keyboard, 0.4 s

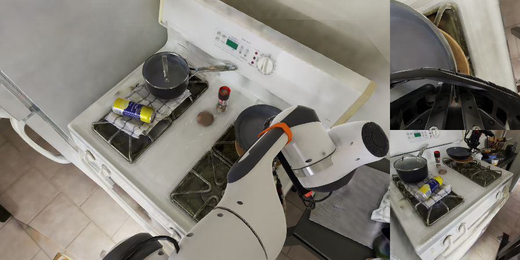R 289 747 288, -15 95 26, 48 30 -82, 5. Camera 827, 1 89 45, 100 -1 0

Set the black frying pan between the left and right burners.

> r33 x4
